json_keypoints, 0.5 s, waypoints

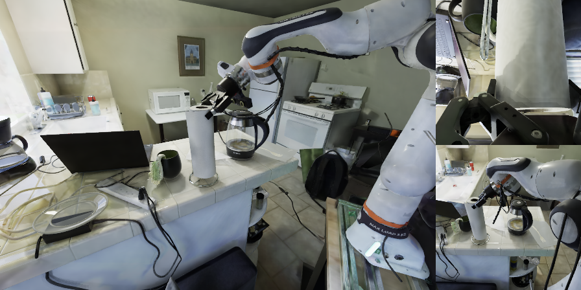R 641 156 603, 40 67 -63, -86 51 -1, 81. Camera 269 674 771, 46 -79 -42, -86 -51 1
{"arm": {"points": [593.0, 76.1, 678.2, 684.5, 130.4, 603.2, 598.0, 181.9, 602.5]}}

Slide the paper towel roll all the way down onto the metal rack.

{"arm": {"points": [596.3, 82.7, 658.0, 670.2, 147.9, 583.2, 618.2, 178.2, 582.5]}}
